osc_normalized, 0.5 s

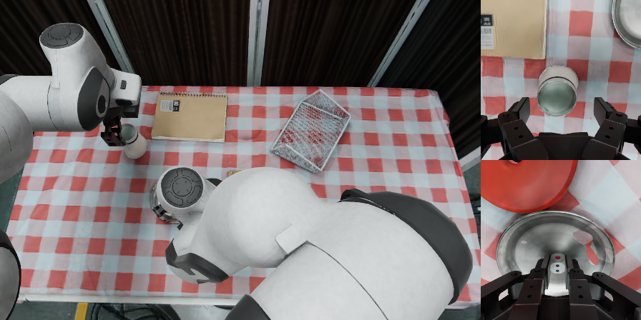R 439 114 28, 23 19 -95, -64 77 0, 16. L 596 245 119, 1 0 -100, -100 1 -1, 70. Camera 171 -43 896, 40 -1 -92, -1 -100 0

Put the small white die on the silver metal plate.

[0.000, 0.005, 0.001, 0.000, 0.000, 0.000, 0.07, -0.001, -0.001, 0.001, 0.000, 0.000, 0.000, -0.66]
